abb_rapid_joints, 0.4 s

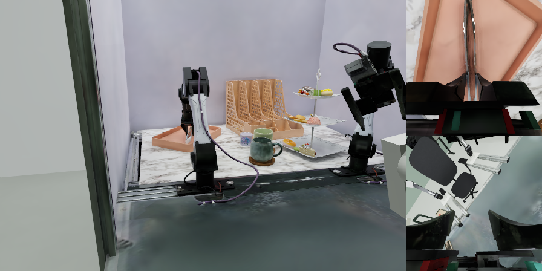R joints 140 61 62 -21 -5 27, -282 -91 297, -76 56 -34, 65 61 -45, 88. L joints -3 127 103 -33 8 12, 526 271 44, 51 -15 -85, -28 -96 1, 27. Camera -875 492 478, 93 -19 -30, -20 -98 0
T_ROB_R: MoveAbsJ [140.1,61.3,62.0,-20.7,-4.8,26.6], vmax, fine, tool0;
T_ROB_R: g_MoveTo 88.2;
T_ROB_L: MoveAbsJ [-3.1,127.4,102.7,-33.5,8.1,11.6], vmax, fine, tool0;
T_ROB_L: g_MoveTo 26.8;

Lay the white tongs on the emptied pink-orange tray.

T_ROB_L: MoveAbsJ [-3.1,127.4,102.7,-33.4,8.1,11.6], vmax, fine, tool0;
T_ROB_L: g_MoveTo 66.4;
